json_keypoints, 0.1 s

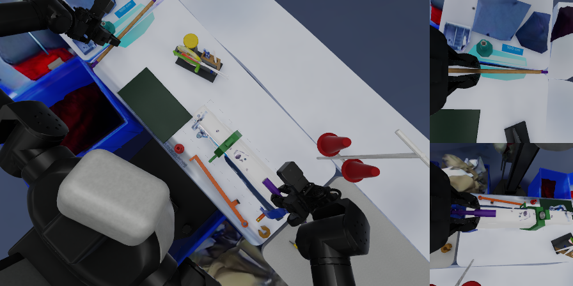R 332 -294 247, -17 20 -97, 98 -3 -18, 23. L 325 568 56, 29 7 -95, 7 -100 -5, 14. Camera 263 -78 1104, 5 5 -100, 71 -70 0
{"right": {"points": [352.6, -317.1, 362.9, 311.3, -292.9, 250.8, 353.4, -294.3, 243.1]}, "left": {"points": [290.3, 559.3, 170.4, 326.1, 550.9, 54.9, 323.8, 584.4, 56.7]}}

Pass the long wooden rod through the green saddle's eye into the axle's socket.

{"right": {"points": [352.5, -316.9, 362.8, 322.4, -293.1, 248.7, 342.0, -293.8, 245.1]}, "left": {"points": [291.8, 558.0, 175.3, 327.2, 556.2, 60.2, 325.8, 576.2, 61.2]}}
